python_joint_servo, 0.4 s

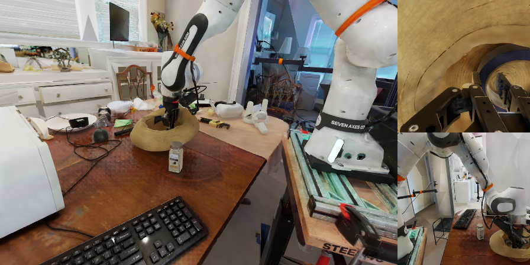R joints 3 45 -11 -109 13 155 -15, 613 -103 54, 2 -5 -100, 4 100 -5, 26. Camera 264 665 421, 24 -88 -41, -95 -30 8
arm.servo_j([0.051, 0.778, -0.198, -1.900, 0.229, 2.707, -0.256])
arm.gripper.move(0.026)

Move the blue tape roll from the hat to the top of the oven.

arm.servo_j([0.034, 0.833, -0.183, -1.863, 0.238, 2.750, -0.268])
arm.gripper.move(0.027)
